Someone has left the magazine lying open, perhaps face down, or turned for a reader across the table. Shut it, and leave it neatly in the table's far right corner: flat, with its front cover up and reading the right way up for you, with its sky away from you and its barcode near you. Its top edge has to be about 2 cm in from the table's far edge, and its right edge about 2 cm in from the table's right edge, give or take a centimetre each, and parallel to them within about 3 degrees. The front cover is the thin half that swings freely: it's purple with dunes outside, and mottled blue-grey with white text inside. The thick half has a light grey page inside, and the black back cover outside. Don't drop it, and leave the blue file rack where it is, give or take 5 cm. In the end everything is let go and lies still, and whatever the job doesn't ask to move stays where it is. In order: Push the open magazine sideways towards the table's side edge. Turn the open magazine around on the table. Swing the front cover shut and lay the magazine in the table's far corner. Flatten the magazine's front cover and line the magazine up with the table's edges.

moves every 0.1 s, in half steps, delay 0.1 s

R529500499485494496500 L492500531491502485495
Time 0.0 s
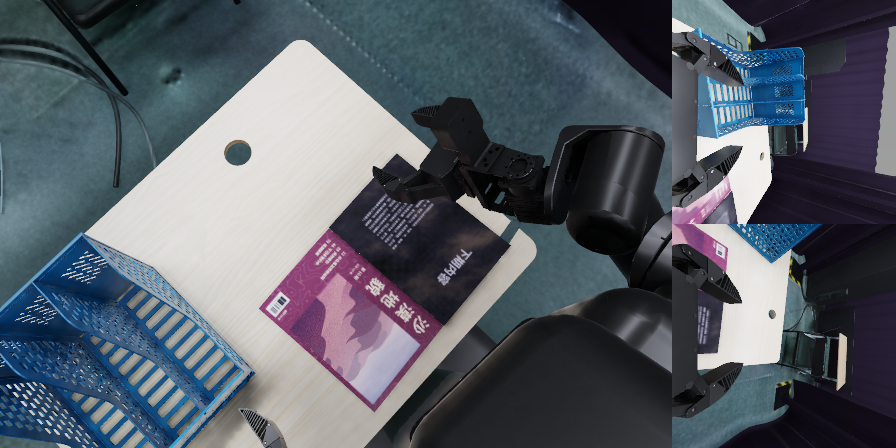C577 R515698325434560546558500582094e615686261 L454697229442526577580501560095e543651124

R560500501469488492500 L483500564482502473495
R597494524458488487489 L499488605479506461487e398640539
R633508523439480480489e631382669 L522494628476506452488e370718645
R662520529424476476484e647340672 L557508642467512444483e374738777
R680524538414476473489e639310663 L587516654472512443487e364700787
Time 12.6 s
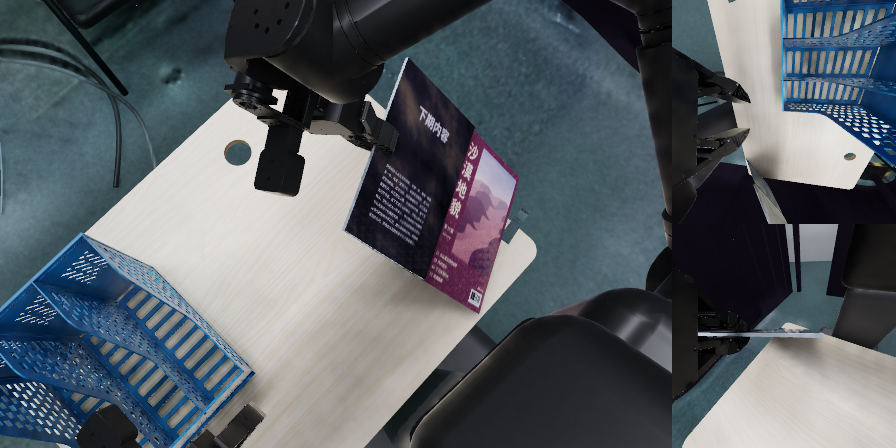C577 R516685318564576491427564524004e550592325 L469702226529590533559456568045e446617130

R503498495
hold
hold
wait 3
R494502492501484498497
R488502484502468499497
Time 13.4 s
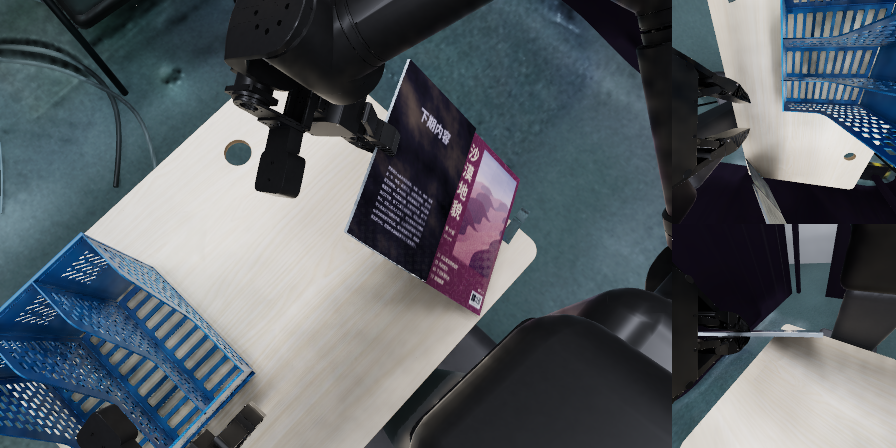C577 R517685317565575491428565522004e548592324 L469702226529590533559456568045e446617130

R464522486502452499497
R445542496502444501497e432516461
R435570501499460502514e428544466
R431586509501478504500
R440600507501490504500
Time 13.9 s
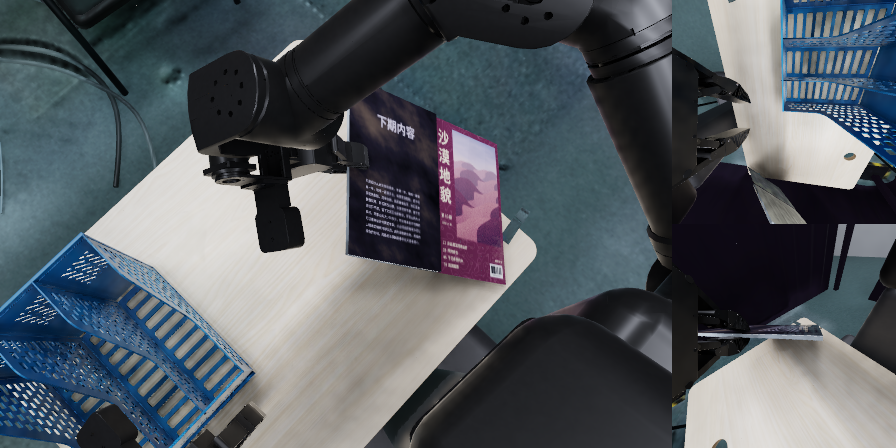C577 R505694315564575516424565496011e536597317 L469702226529590533559456568045e446617130

R448606501500494506496
R460606504
R466606503499500504500e478606488
R472606503498502506504e490606491
R480604499497502505500
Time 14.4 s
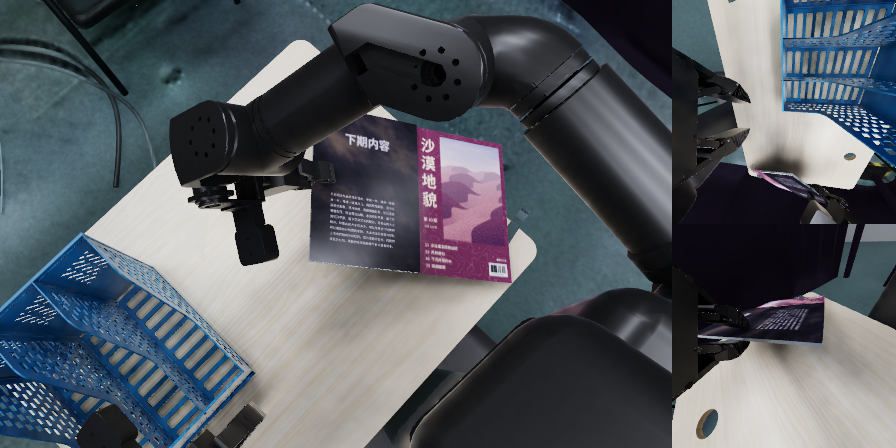C577 R493719317560578520422562493020e526619312 L469702226529590533559456568045e446617130

R486590498497502505500
R492580500
R503566505501500502513
R508558500499500502512
R508538500499500502526e514538502
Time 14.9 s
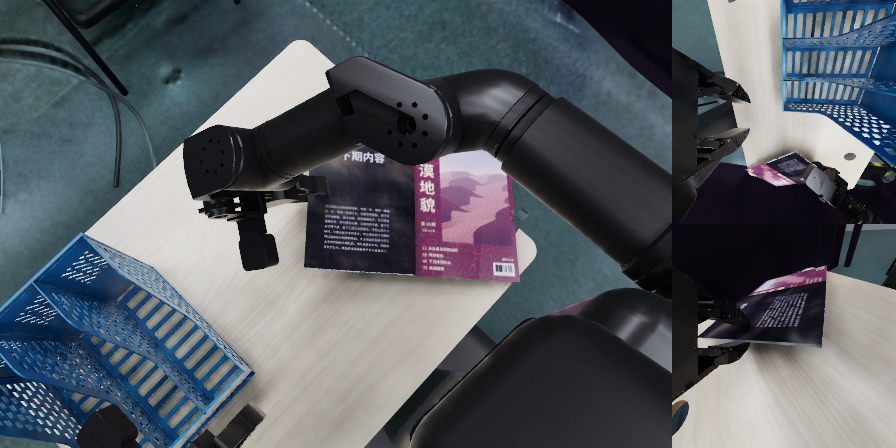C577 R491739317557580519420559493030e524636308 L469702226529590533559456568045e446617130

R504526499499502504521
R479514494497502510517
R456510494498500514508
R468504496497500510500
R492504498
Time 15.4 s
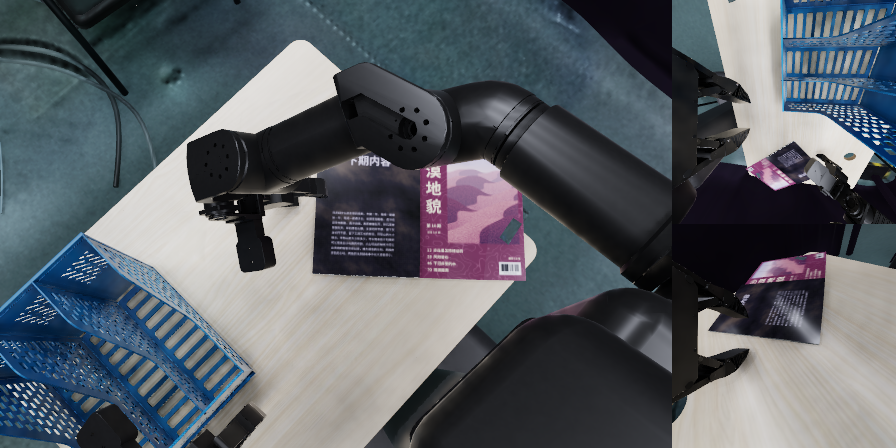C577 R487743317552584518416553493055e525641307 L469702226529590533559456568045e446617130

R502504501
R502504501
hold
hold
hold
hold
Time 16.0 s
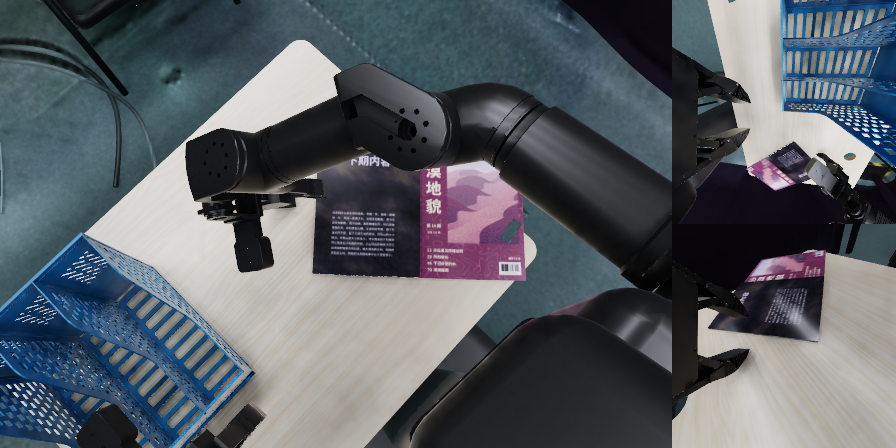C577 R486743317551584517415553492056e526640307 L469702226529590533559456568045e446617130

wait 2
R506478502502512501500
R512454501501524502500
R523434506500544506500
R532430504500558508500
R544436507500564508500
R547442504499562510500e578464566
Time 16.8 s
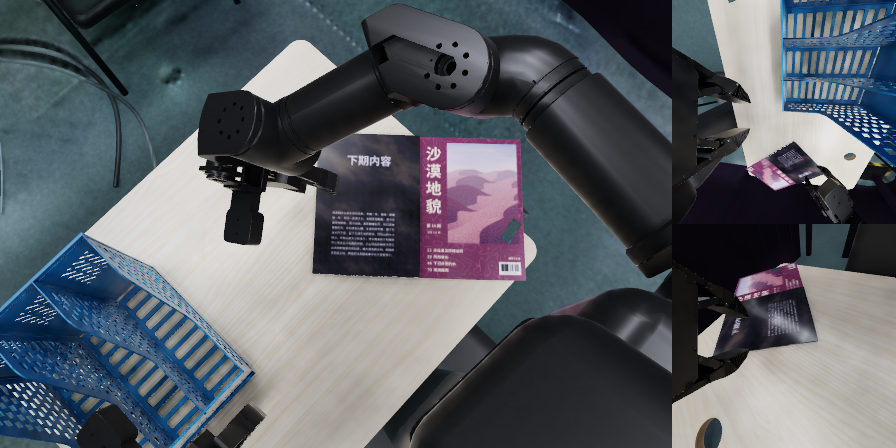C577 R493732318551586499417549524056e534632318 L469702226529590533559456568045e446617130

R554448506500564508500e589474561
R558452501497564510500
R562458502499564510500
R563462504500564508500
R566468501500562508500
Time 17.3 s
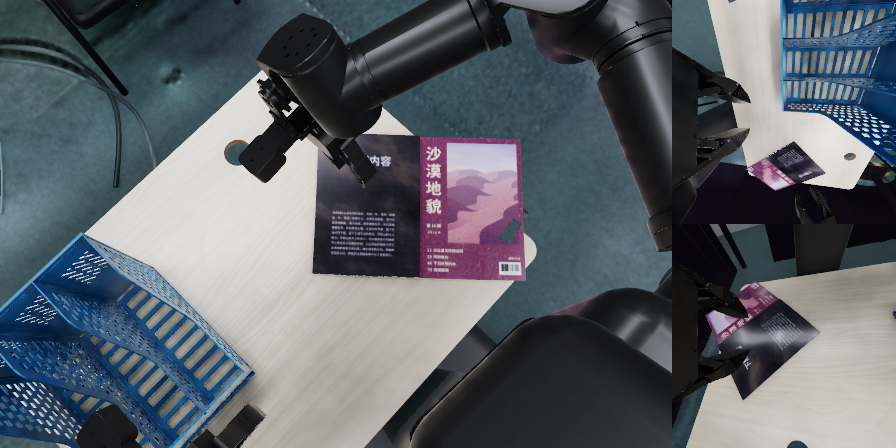C577 R508721320535590473441543569056e558627332 L469702226529590533559456568045e446617130

R568474500500564508500
R571480498498564508500
R569482498497564510500
R571486498495564511500
R571488498491564510500
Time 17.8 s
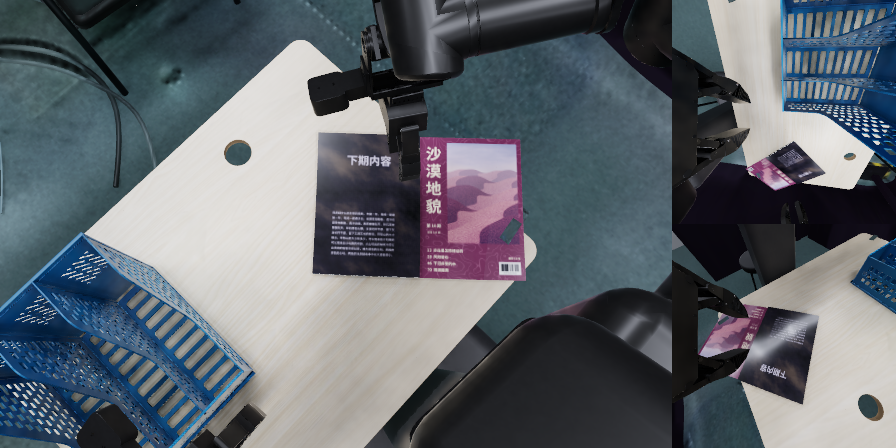C577 R525715321507591460486541590056e588631335 L469702226529590533559456568045e446617130

R572492501489566511500
R576496504489568511500
R583502508489568510500
R581508499488564507500
R583514491488564507500
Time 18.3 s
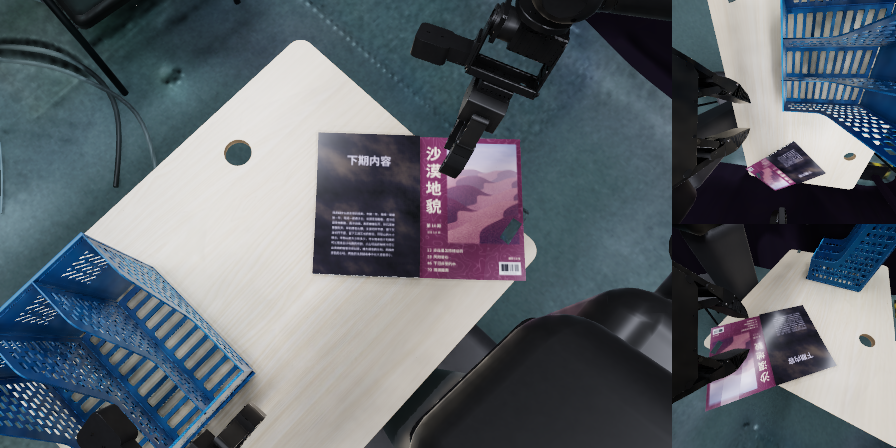C577 R543714321471586458533550580056e621625325 L469702226529590533559456568045e446617130

R585520485486564507500
R586524480486562507500
R582528478485562509500
R579534476483564508500
R578538473483564508500
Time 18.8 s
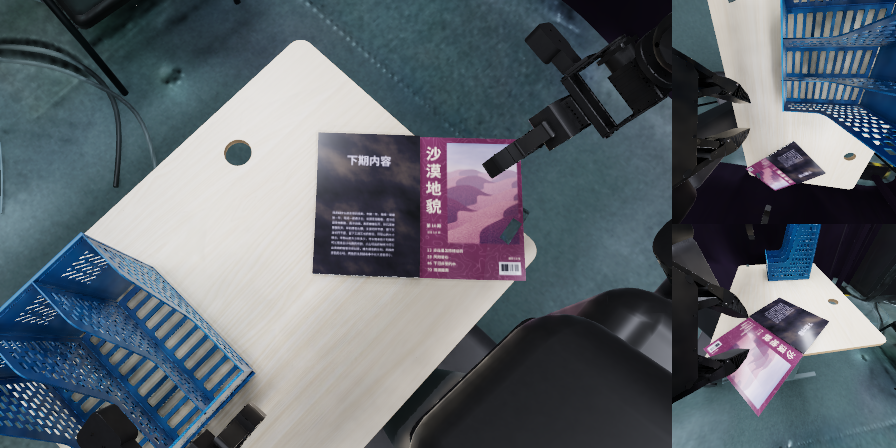C577 R561718321442578475565562544056e638604310 L469702226529590533559456568045e446617130

R570544471485564509500
R565548472485564509500e503498495
R556564467486548507500e495528517
R553580464489532503500
R530576475494514500500
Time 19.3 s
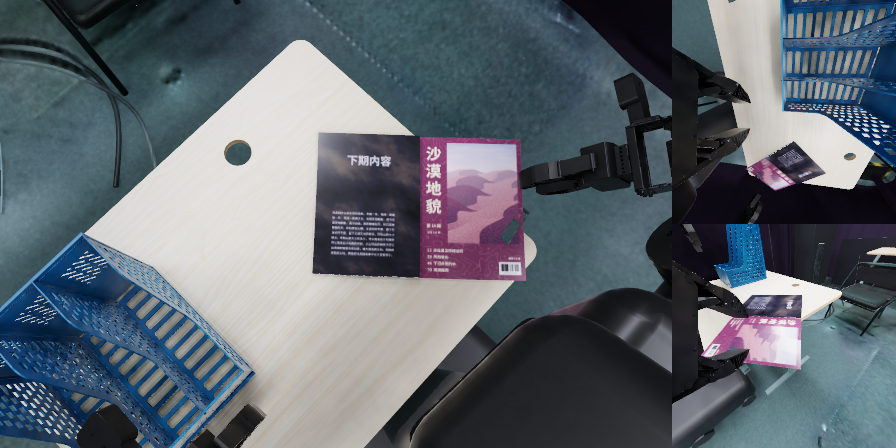C577 R576730317429571501571571502056e640603307 L469702226529590533559456568045e446617130

R513566483
R500534494
R502512494
hold
hold
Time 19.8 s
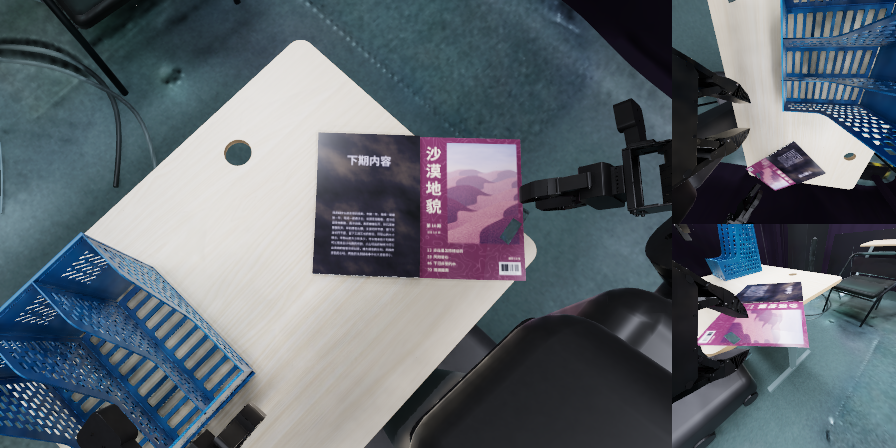C577 R579740314430571502571570498056e639613311 L469702226529590533559456568045e446617130

hold
R497512497
R495524497499502502500
R488538497
R488546497
R473538499
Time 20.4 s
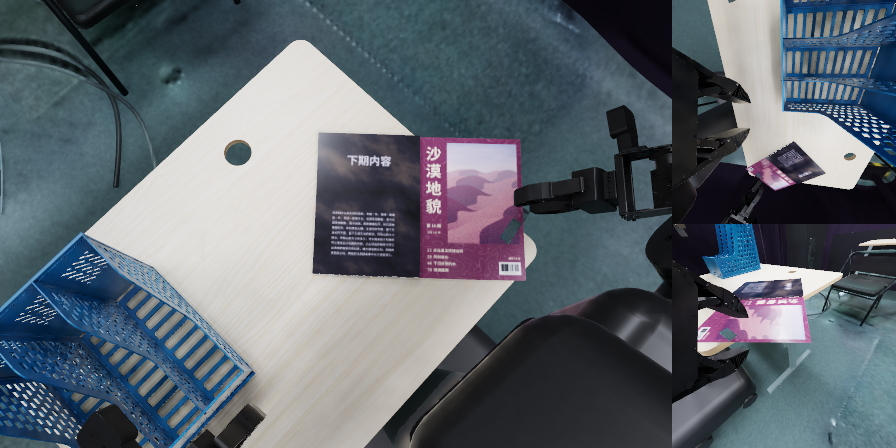C577 R577746314429571503571571497056e637617313 L469702226529590533559456568045e446617130

R465526501
R460504502
R461488506
R478470505501500502493
R493458504501500504493
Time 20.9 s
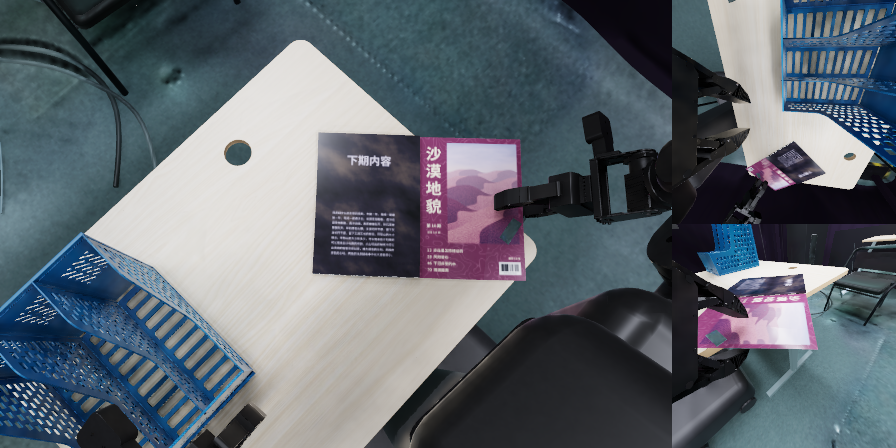C577 R570749313430571502571571497055e636622314 L469702226529590533559456568045e446617130

R501454502501500504488
R499454502501500504491
R496452501501500504484
R493452502500500506487
R489452501502500509481
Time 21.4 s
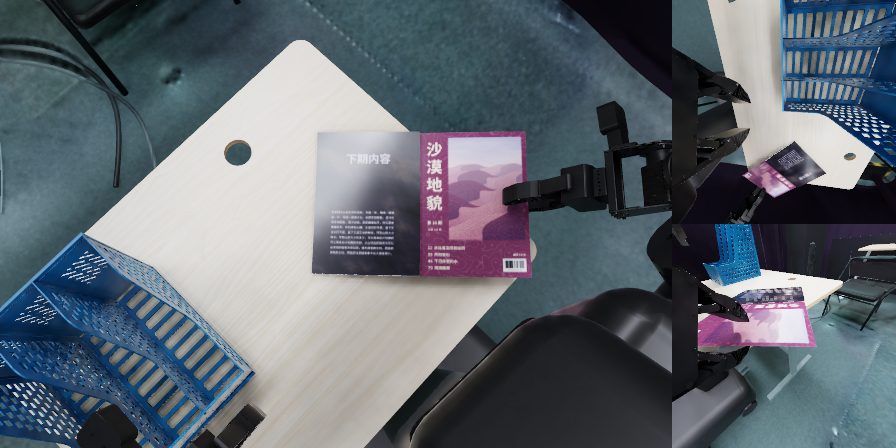C577 R571738313428569503569572497039e639613311 L469702226529590533559456568045e446617130

R489452503502500509486
R487454501501500513478
R487454503500498515484
R487456501501498511486
R484456504502500507493
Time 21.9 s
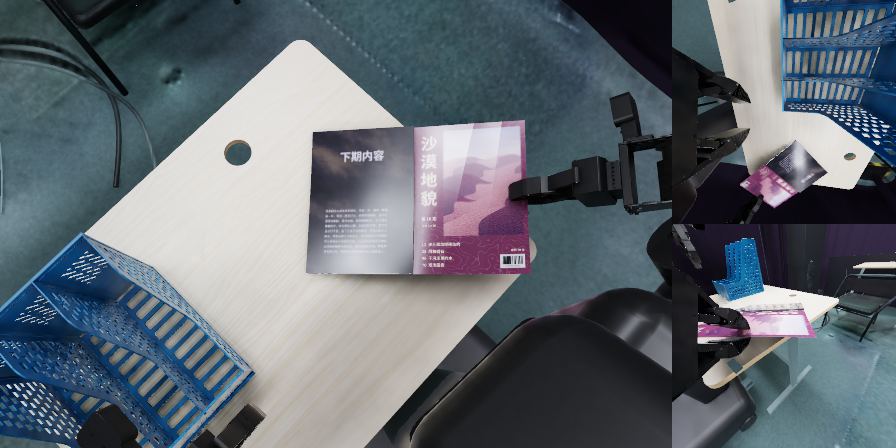C577 R569728313422562503562578497012e640606308 L469702226529590533559456568045e446617130

R481454503501500504491e498466493
R481454503499500502493e496462491
R480452499
R480448499
R467432499501498496500
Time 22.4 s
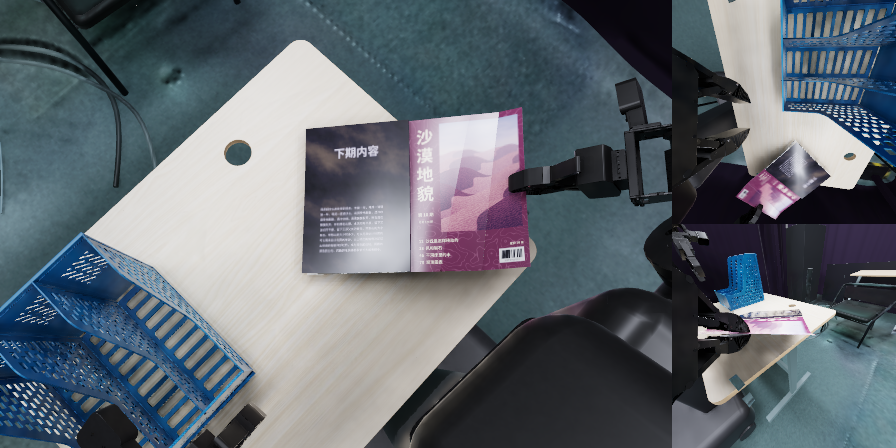C577 R565716314421561503561579497002e640597304 L469702226529590533559456568045e446617130

R456420501500498492500
R443408503501498490499
R435402503501496488499
R429398504503494488499
R428400506503492488500
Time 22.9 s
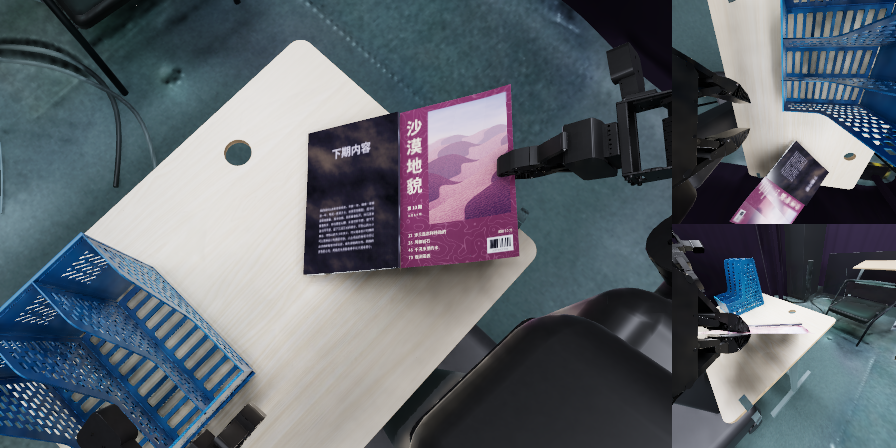C577 R555697315428569502569572496001e640582294 L469702226529590533559456568045e446617130

R454440502503492495500
R481476501504494499500
R498496499
R498496499
hold
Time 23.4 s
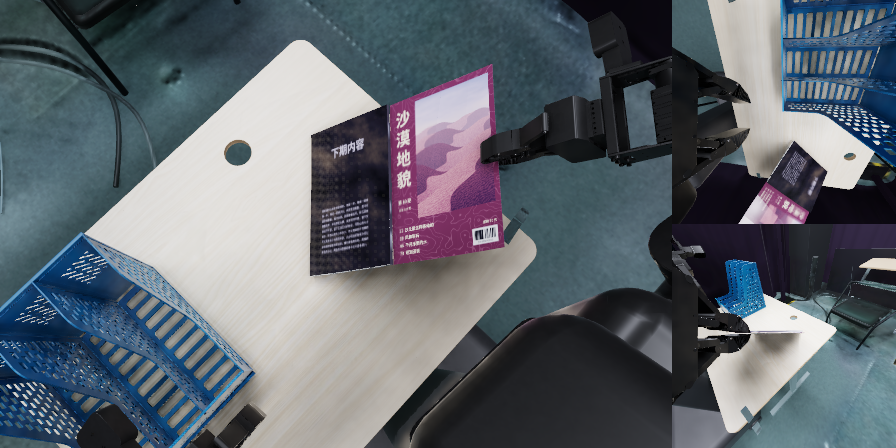C577 R547687315431572501572569499001e639577289 L469702226529590533559456568045e446617130

hold
R495474505501496498500
R489450510500490494500
R464428534503476490500
R440418552505464491500
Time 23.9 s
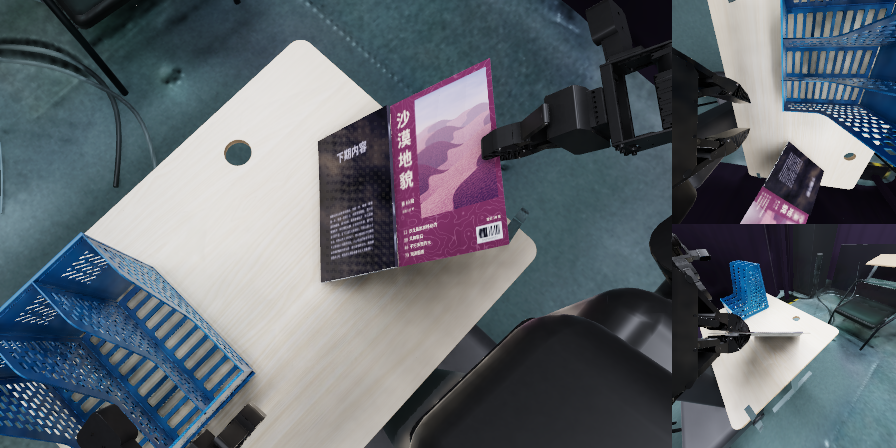C577 R546680316434575496575566502001e637577290 L469702226529590533559456568045e446617130

R412438568505456497500
R396464574504454501500
R381492557501456504500
R373506541501460504500
R371522517498464506500
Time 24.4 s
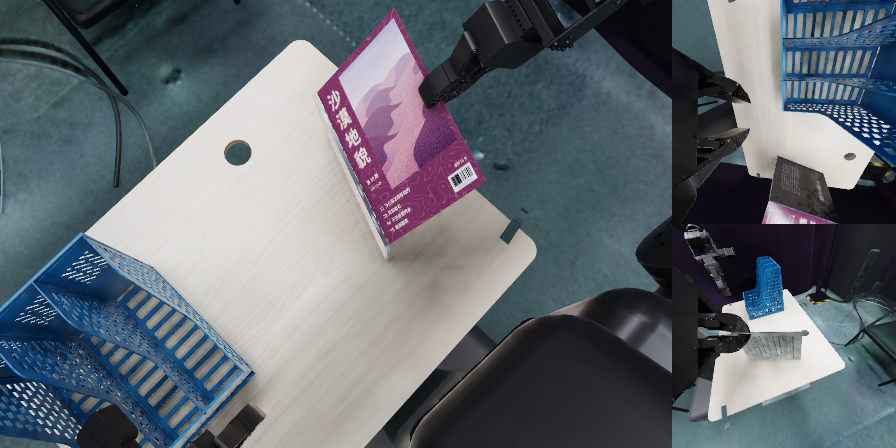C577 R524672329444578474571562532001e628598316 L469702226529590533559456568045e446617130

R357530509498462508500e290396581
R331540496500460506500e237278569
R320556483507454496500e200216563
R319584487513452489500e172212551
R332606503521452485500e157224531
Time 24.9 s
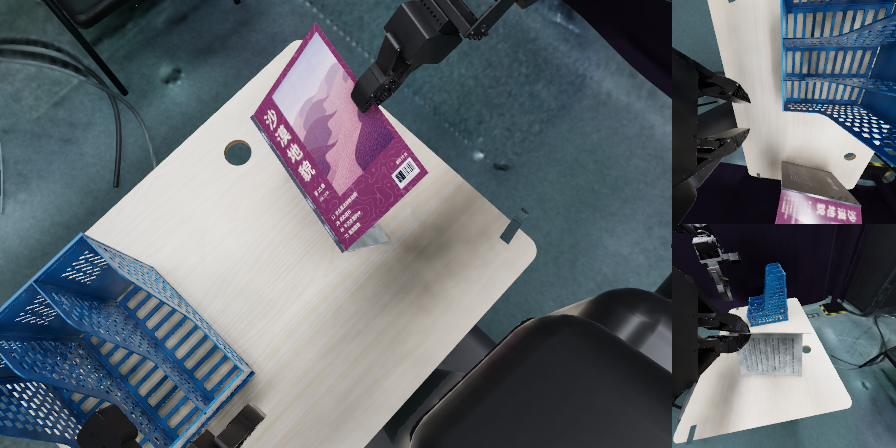C577 R502679328444572459561569539001e609630330 L469702226529590533559456568045e446617130

R371630542526462480500e175250509
R410648582531470475500e199292486
R466640634535482476500e251338473
R510626681539490477500e299392463
R536598708538496483500e346444463
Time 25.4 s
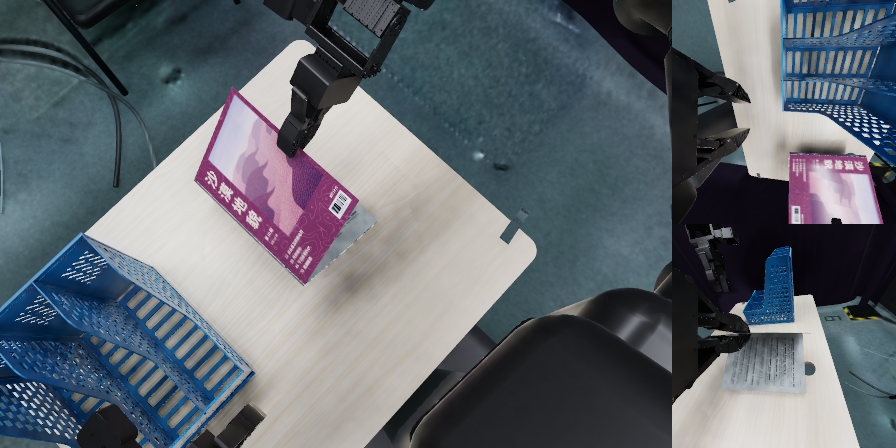C577 R479701322456573448554568550001e572619336 L469702226529590533559456568045e446617130

R542566693532500490500e393498467
R529540624518502494500e438532477
R516534558505502495500
R506520518
R502508509
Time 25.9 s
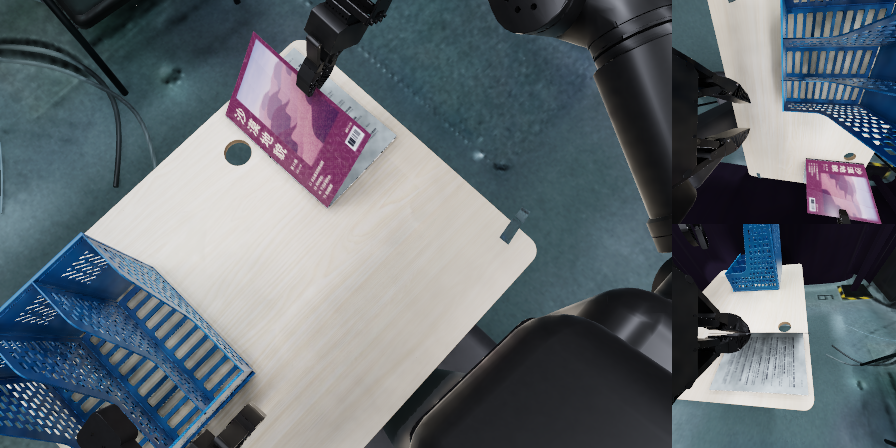C577 R485714352461583460557556560001e551618331 L469702226529590533559456568045e446617130

hold
hold
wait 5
R505502497
R512502495
R512500495
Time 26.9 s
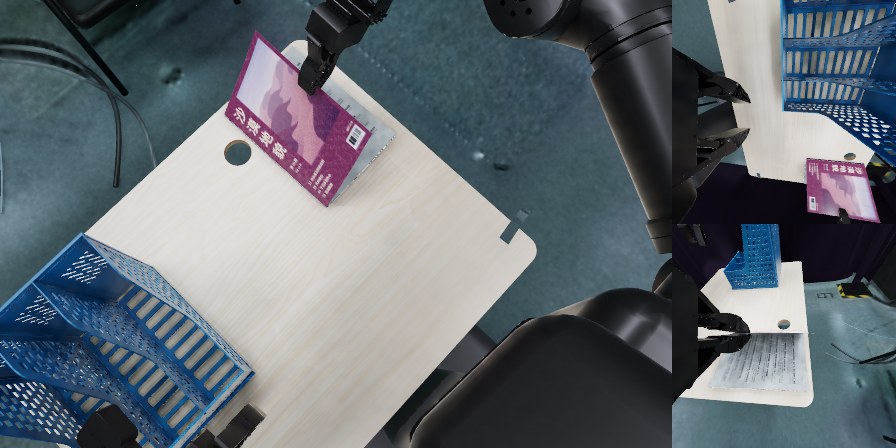C577 R486715352461583460558555560001e551619330 L469702226529590533559456568045e446617130

R505496497
R508504502497502503514
R516514509497502505511
R532528513495500505523
R541536511495500505517
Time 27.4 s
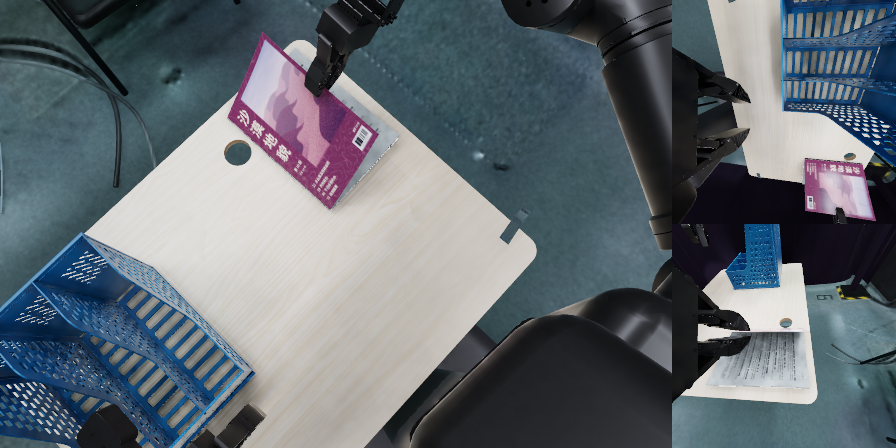C577 R489716353459581459557558558011e554619332 L469702226529590533559456568045e446617130

R551548510495502503524
R559554503495502503516
R560566493498500501520
R558572491498500499513
R559566489498500499512
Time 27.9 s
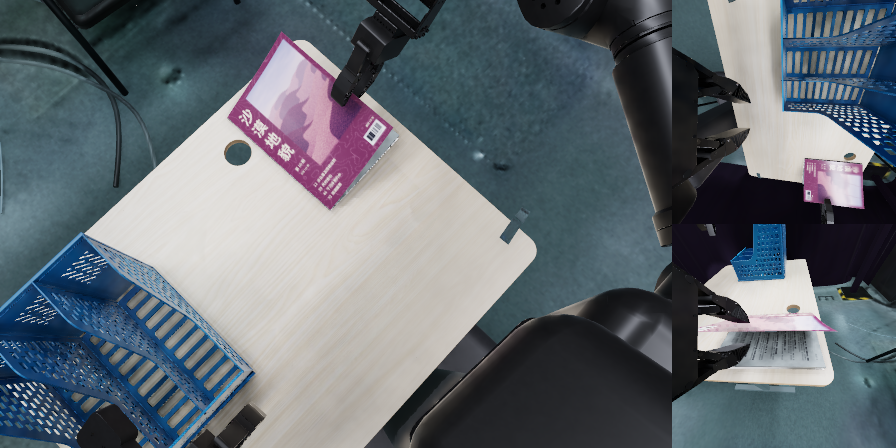C577 R502729354456579457555562557040e562625334 L469702226529590533559456568045e446617130

R560558493498500499507e542532505
R575532506e558514509
R579506513
R589460509
R590426497
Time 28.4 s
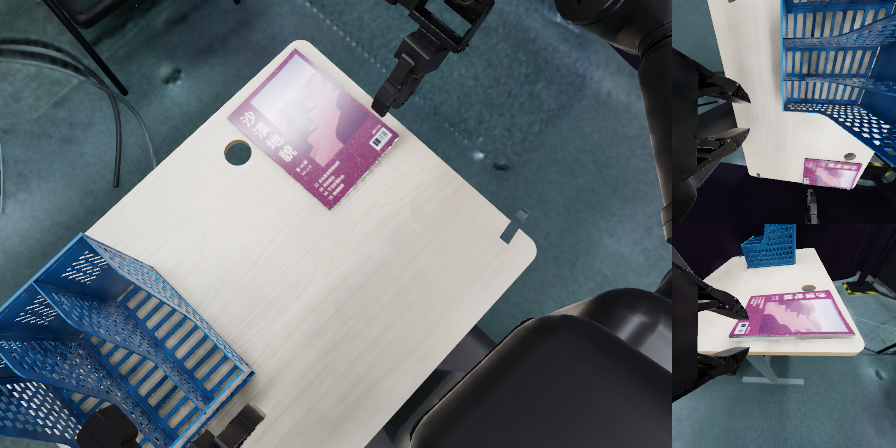C577 R521738355457579456555562556049e575629336 L469702226529590533559456568045e446617130

R578400502
R570394510
R562388523e591456483
R559386526e584468479
R524426519
